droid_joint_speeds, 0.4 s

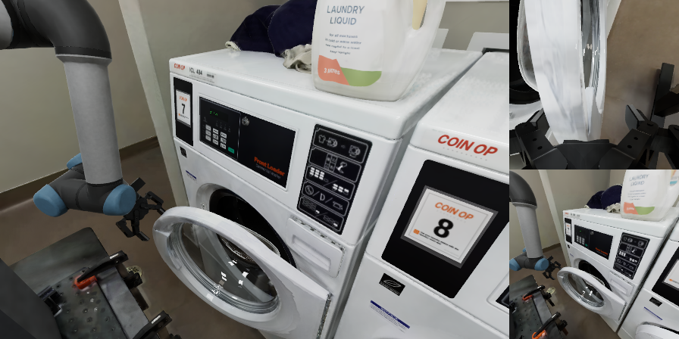R joints -148 5 102 -196 -126 104, 348 199 -443, 29 -51 -81, -93 -34 -12, 85. Camera 186 -413 151, 58 58 -57, 69 -72 -3

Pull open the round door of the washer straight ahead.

[-0.02, -0.03, 0.08, -0.02, 0.08, -0.03, 0.00]
